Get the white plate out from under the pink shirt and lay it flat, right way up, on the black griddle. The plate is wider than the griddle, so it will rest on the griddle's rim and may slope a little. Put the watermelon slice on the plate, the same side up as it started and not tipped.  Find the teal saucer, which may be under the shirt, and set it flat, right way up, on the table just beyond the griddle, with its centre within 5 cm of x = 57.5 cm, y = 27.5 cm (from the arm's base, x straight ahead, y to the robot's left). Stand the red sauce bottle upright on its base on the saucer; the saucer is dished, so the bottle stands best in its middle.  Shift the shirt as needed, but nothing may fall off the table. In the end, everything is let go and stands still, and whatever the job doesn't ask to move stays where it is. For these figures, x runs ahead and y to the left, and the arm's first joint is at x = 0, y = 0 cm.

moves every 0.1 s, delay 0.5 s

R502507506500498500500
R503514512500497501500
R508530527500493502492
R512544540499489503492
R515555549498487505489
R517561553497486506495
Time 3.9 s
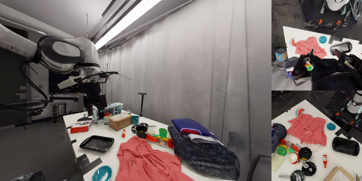C502 R456539339513599500416511553089e365460255

R518563554497485507491
R520561556498485507495
R522560558498485507489
R523559559498486507494
R523560560498486506489
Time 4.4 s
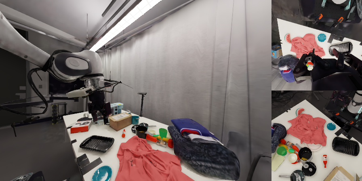C502 R459555353512599501410510542075e378452266

R523561560499486506494
R522562557499486505491
R522563554499486505500
R519562544499489504495
R516561535500492503500
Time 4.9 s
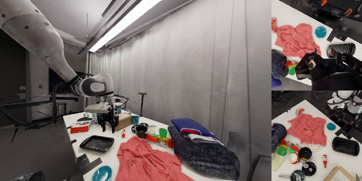C502 R464576371505600501403505525060e400446292

R511553524500495502500
R507545517501497501500
R505531513
R504520511
R504509509
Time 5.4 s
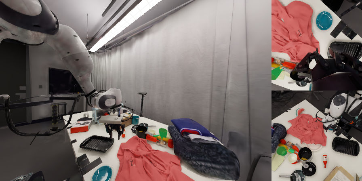C502 R469598385501600499401501512052e416452315

R503503509
R503500508
R502499508
R502499507
R502499507
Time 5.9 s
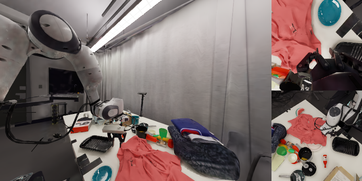C502 R470609386500600498401500511052e423458325

R502500506
R502501504
R501501502
hold
hold
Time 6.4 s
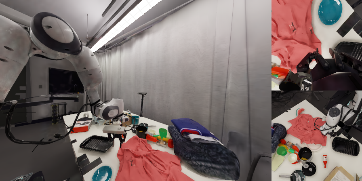C502 R470609387500600499401500510052e423458326

hold
hold
hold
R501502499
R501505499
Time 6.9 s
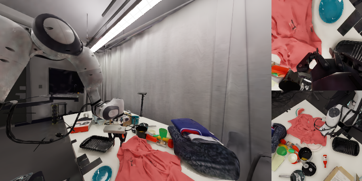C502 R471609388500600500400500510052e423459326

R501508499
R501509500
R501510500
R501510501
R502510501
R502510501
R502510501
R502510500
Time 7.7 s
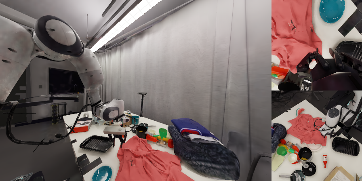C502 R471612388500600500400500510052e425460327

R502510500
R502510501
R502509501
R501510501
R502511501
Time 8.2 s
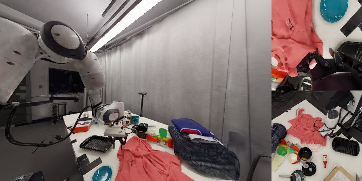C502 R472615388500600500400500510052e426462329

R502513501
R502512501
R500500500
R500500500
hold
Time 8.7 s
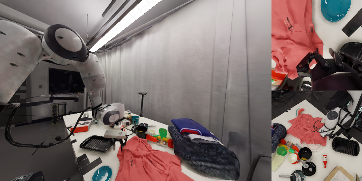C502 R472617388500600500400500510052e427463330

hold
R500500500500500500460
R500500500500500500460
R499500499500500500460
R496502499499500500461
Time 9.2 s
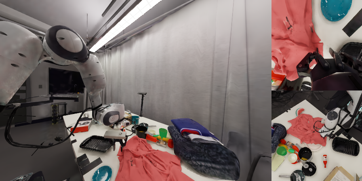C502 R472617388500600500400500510052e427463330

R492503498499499501470
R490503498499499501479
R493504495498500501488
R494504494498500501491
R495503495498500501491
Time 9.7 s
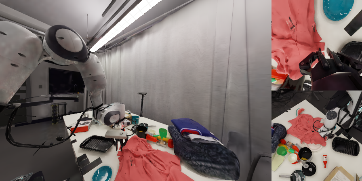C502 R474617389501600502401501510017e428463330

R495503495499500501491
R495502495
R496502496
R496501496
R497501496
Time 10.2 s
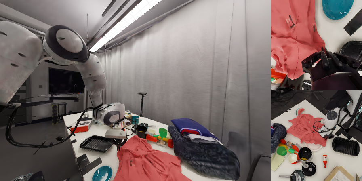C502 R473617389501600502400500510009e428463330

R497501496
R497501496
R497501497
R497501497
R497501497
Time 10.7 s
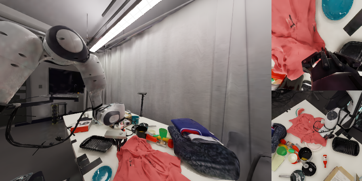C502 R472617389500600501400500509009e427462329

R497501497
R497501497
R497501497
R497501497
R499492497
R501482496
R506460496
R511438496
R519420496
R527409496500500499492
R536407494
R542410492
R549418490
R555424489500497498492
R562433489500497498492
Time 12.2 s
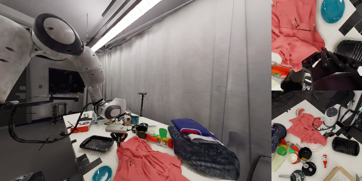C502 R475603388498600499401499511009e423457323

R568439489500497498492
R573447489500497498492
R577453489
R582463490
R585472490
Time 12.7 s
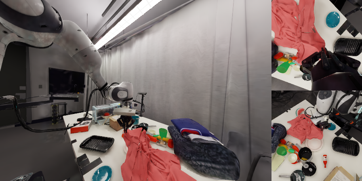C502 R492574384498600500401498510009e419451312

R586483492
R586491492
R581503493500498499492
R577513493
R561526495
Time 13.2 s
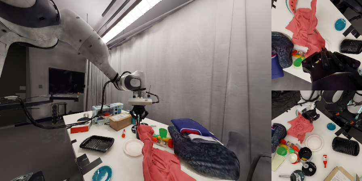C502 R513562378499600500400499509009e424453312

R547537496
R529544498
R517548499
R508546502
R501540504
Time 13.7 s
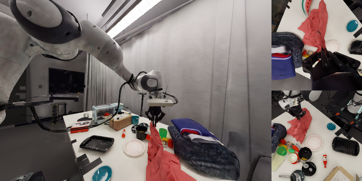C502 R538565374500600501400500507009e437462318

R494534505501499497492
R489531506501500497492
R488529506502500497492
R488533506502501496492
R488534505502502496492
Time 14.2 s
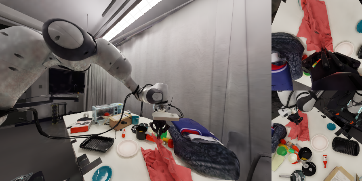C502 R541586373497600499400497507009e445470323

R489531504501502496492
R492523504501503496492
R495514504501503496492
R499506504501503497492
R502500504502503497492
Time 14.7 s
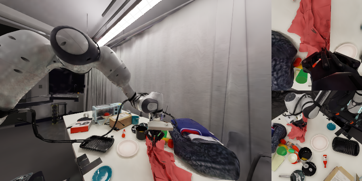C502 R532600375497600499400497504009e446472325

R505495504502503497492
R507493504502503497492
R507492504502503497492
R507492504502503497492
R507492504502503497492
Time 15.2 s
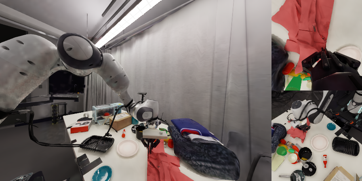C502 R527610376497600498400497504009e446474328

R507492504502503497492
R507492503501502497492
R505492502
R503493500
R502494499
R501496499
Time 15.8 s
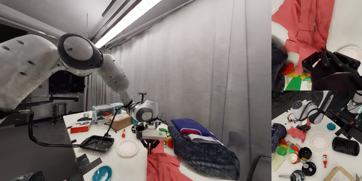C502 R528610376498600499400498505009e446474328

R500499498
R500500497
R499501497
R500501497
R500501497
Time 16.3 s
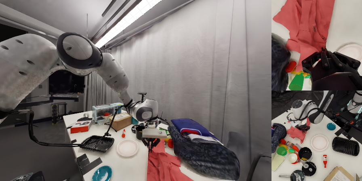C502 R529608377500600500400500507009e446474327

R500501498
hold
hold
hold
hold
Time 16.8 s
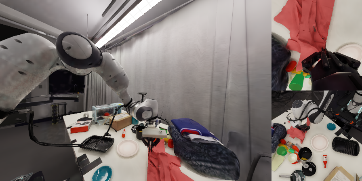C502 R529608377500600500400500506009e446474327

R500500500500501500530
R500500500500501500530
R500500500500500500528
R500500500500500500519
R500499501500500500511
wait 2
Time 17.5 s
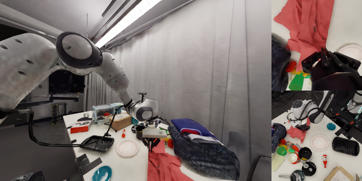C502 R529608376500600500400500507019e446474327

hold
hold
hold
hold
hold
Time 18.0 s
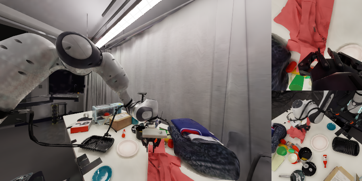C502 R529608377500600500400500507038e446473327

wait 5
R495493502
R490486503
R477481506502508504500
R465478506503516508500
R459485505505524512500
R458492505507528514500
R459500504508531515500
R461504504508532515500
R462506504508533515500
R463505505508533515500
